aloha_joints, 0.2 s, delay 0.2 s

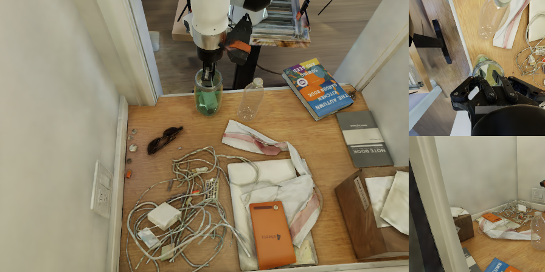R joints -26 3 12 -137 0 139 82, 480 -118 160, -1 2 -100, 100 -8 -1, 35. Camera 1009 -83 815, -45 -5 -89, -10 100 0
[-0.460, 0.060, 0.213, -2.389, -0.007, 2.435, 1.432, 0.39]

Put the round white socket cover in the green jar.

[-0.458, 0.060, 0.212, -2.394, -0.036, 2.446, 1.450, 0.40]
